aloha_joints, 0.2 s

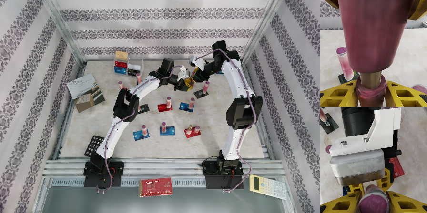R joints 6 112 112 -68 -35 -57, 431 -168 221, 25 60 -76, 94 -35 3, 24. L joints -34 148 129 -16 61 30, 432 -164 137, -17 -94 -29, -99 16 4, 24. Camera -174 0 957, 50 1 -87, 0 -100 -2
[-0.596, 2.586, 2.247, -0.286, 1.068, 0.523, 0.26, 0.100, 1.960, 1.948, -1.183, -0.610, -0.999, 0.25]

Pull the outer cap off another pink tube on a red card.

[-0.594, 2.606, 2.222, -0.320, 1.059, 0.523, 0.00, 0.102, 1.942, 2.069, -1.262, -0.671, -1.002, 0.00]
